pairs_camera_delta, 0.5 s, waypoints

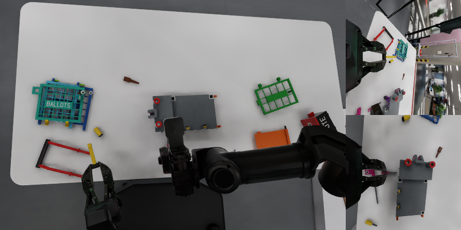R -11 112 827, -13 -11 99, 98 -13 12, 11. L -223 150 716, -34 -74 58, 94 -26 23, 21. Camera 843, 18 -16 -97

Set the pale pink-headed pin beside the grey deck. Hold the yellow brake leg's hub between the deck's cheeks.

R: position x=-1 y=-1 z=+3 rotation rx=+0.5 ry=-0.1 rz=-0.6 grip=+15 | L: position x=+0 y=+0 z=+0 rotation rx=+0.0 ry=-0.5 rz=+0.4 grip=-21
